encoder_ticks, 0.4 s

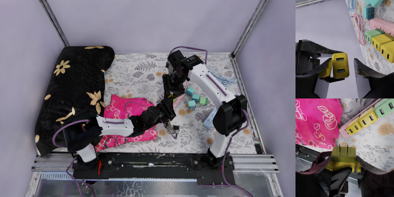R joints 29 104 100 -72 -13 21, 289 -85 180, 11 32 -94, 19 -94 -29, 42. L joints -64 95 44 36 -11 93, 266 -91 167, 59 -77 -26, -4 29 -96, 43. Camera -181 3 952, 51 2 -86, 1 -100 -2
2376,3231,3189,1231,1902,2284,42,1315,3134,2553,2453,1917,3111,43

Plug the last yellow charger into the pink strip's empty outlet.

2376,3231,3188,1230,1900,2286,0,1317,3136,2555,2461,1916,3111,0
